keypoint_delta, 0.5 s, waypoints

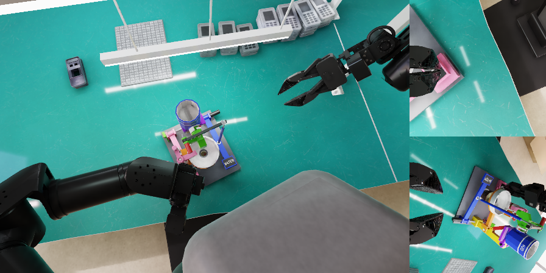R 239 640 302, -70 68 -23, -59 -37 72, 32. L -37 816 62, 6 100 6, -97 5 24, 0. Camera 861, 0 96 27, 100 0 0

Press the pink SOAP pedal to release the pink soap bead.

R500500500 L496515494496500496497500496
